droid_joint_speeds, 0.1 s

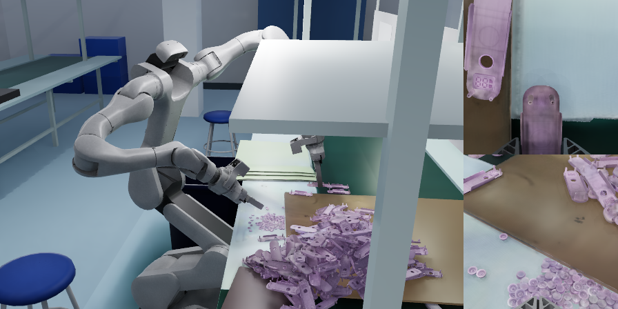R joints -81 -76 -16 -146 62 -37 -2, 237 -31 64, 43 63 -64, 83 -56 0, 0. L joints -59 46 161 -107 10 -13 -40, 356 318 46, 18 8 -98, -39 92 0, 29. Base. Camera 819 -1413 809, -42 84 -34, 89 45 0

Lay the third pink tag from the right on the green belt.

[0.00, 0.00, 0.00, 0.00, 0.00, 0.00, 0.00, 1.00, 0.13, 0.54, -0.26, 0.78, 0.67, -0.93, 0.07, 0.79, 0.000, 0.000, 0.00]
